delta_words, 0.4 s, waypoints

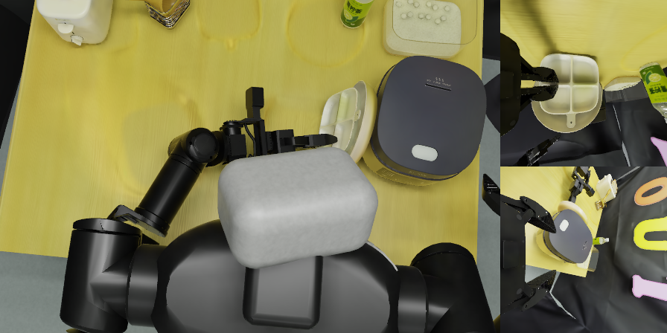R 502 986 159, -24 60 76, 95 0 30, 92. L 196 1183 252, 93 34 13, 35 -93 -7, 3. Camera 1268, 0 99 16, 100 0 0

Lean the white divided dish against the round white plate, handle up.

L right 11 down 8 near 5 tipaway 0 close 3
